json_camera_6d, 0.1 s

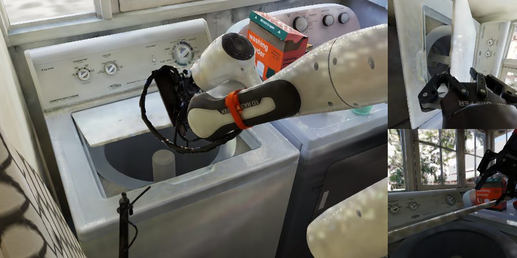R -52 -46 1009, -41 33 85, -35 -92 19, 64. Camera 774, 0 -79 -62
{"arm": {"position": [-0.052, -0.046, 1.009], "rotation": [-0.844, 0.222, -0.488, -0.350, -0.918, 0.188], "gripper": 0.064}}

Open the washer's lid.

{"arm": {"position": [-0.066, -0.123, 1.000], "rotation": [-0.798, 0.184, -0.573, -0.313, -0.940, 0.134], "gripper": 0.063}}
